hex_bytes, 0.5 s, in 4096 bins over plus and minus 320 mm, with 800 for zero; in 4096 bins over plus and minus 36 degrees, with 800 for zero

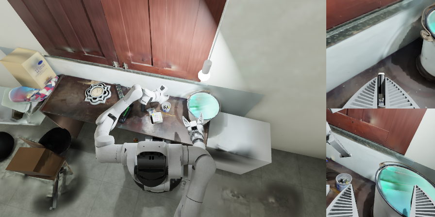R 220 1110 558, 0 37 93, 95 -30 12, 119. L 40 1170 756, 41 77 49, 69 8 -72, 12. Camera 1403, 1 87 49, 100 -1 0

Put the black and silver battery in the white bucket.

800800800800800800021A0E9D086D3F86B8B57FFF
